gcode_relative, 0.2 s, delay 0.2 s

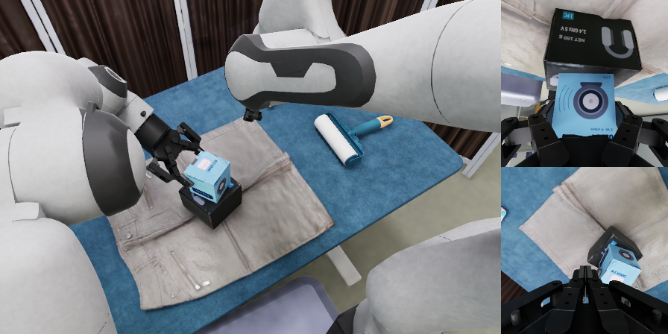R 450 -153 278, 20 15 -97, -83 55 -8, 1. L 465 -24 134, -65 -50 -57, 61 -79 -1, 66. Camera -53 94 903, 51 -25 -83, -44 -90 0

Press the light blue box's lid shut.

T1 G91 G1 X0.4 Y0.6 Z0.4 A0.0 B0.0 C0.0 S0.3
T2 G91 G1 X1.0 Y1.2 Z0.4 A-0.1 B-0.1 C-0.1 S84.9
